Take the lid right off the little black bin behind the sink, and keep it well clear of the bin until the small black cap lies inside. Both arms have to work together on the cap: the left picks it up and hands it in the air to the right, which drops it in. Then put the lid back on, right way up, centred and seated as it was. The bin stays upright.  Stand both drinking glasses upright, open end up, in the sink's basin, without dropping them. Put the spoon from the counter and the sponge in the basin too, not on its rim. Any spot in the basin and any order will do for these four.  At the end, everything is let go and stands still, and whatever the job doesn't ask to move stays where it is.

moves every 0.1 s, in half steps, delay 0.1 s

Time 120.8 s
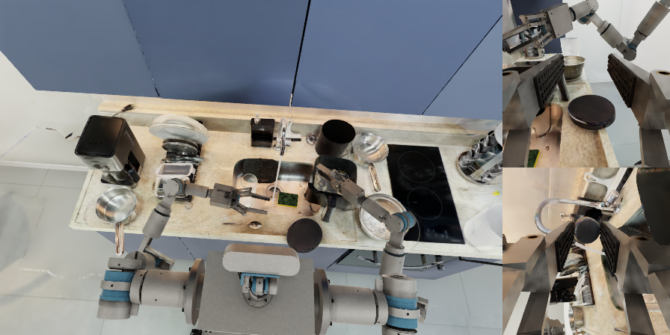C561 R577779410452538579537590479030e630798284 L519777360598505480480500402049e398799313

R566496606504506442490
R566492608504504440490
R564494606504504438490
R563496604502504440490
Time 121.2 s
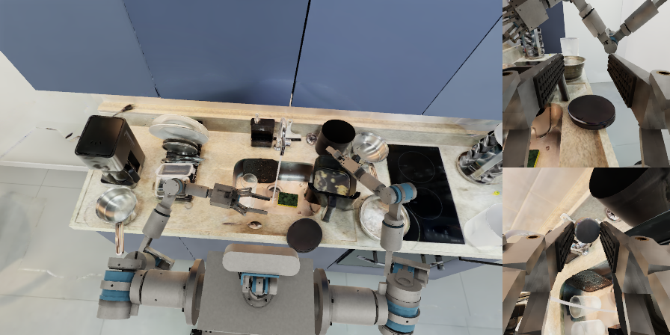C561 R591780433476554581573565478030e633787309 L519777360598505480480500402049e398799313

R561500602502504442490
R549514597499502452490
R538528590495502462490
R525542576492500472490
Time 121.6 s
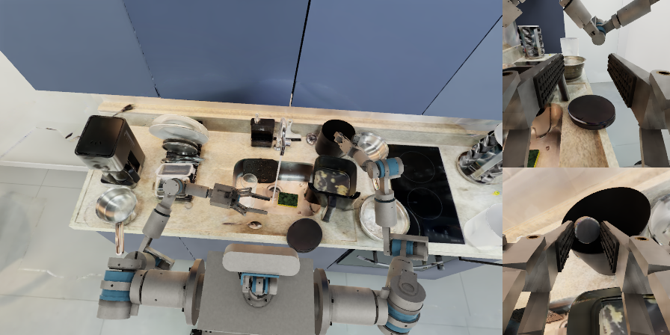C561 R603784454499560580591533476029e630777324 L519777360598505480480500402049e398799313

R517552567490498479490e457480537
R509538545493498486490e458490525
R500522526496498494490
R501508514498500498521
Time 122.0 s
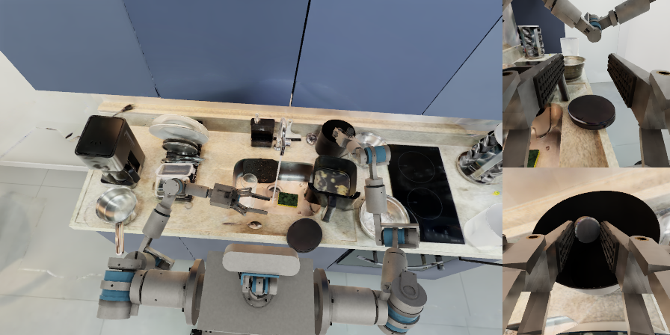C561 R605793464505565576595521476029e623774330 L519777360598505480480500402049e398799313

R502502504500500500521
R498500500500500500516e486506499
R500500500500500500505e486504501
hold
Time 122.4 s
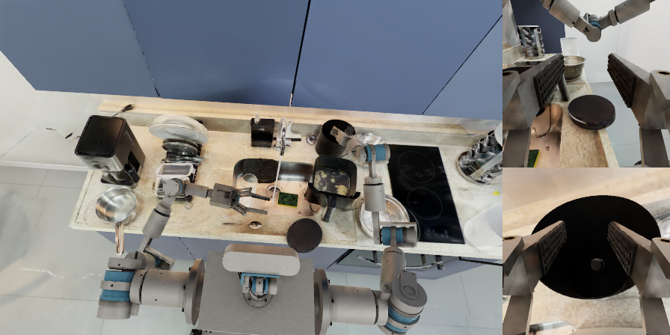C561 R605793465505565576595521476048e622773331 L519777360598505480480500402049e398799313

hold
hold
hold
hold
